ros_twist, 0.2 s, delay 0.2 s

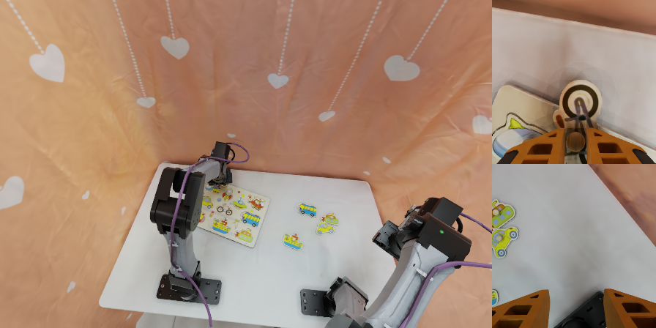R 128 -338 211, 27 -23 -93, -65 -76 0, 34. L 415 194 41, 41 4 -91, 16 -99 3, 11. Camera -109 62 811, 63 3 -78, 9 -100 3

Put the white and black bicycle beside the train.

right_twist: {linear: {x: 0.000, y: 0.000, z: 0.000}, angular: {x: 0.00, y: 0.00, z: 0.00}}
right_gripper: {position: 0.034}
left_twist: {linear: {x: -0.110, y: 0.215, z: -0.004}, angular: {x: 0.01, y: 0.01, z: 0.94}}
left_gripper: {position: 0.000}
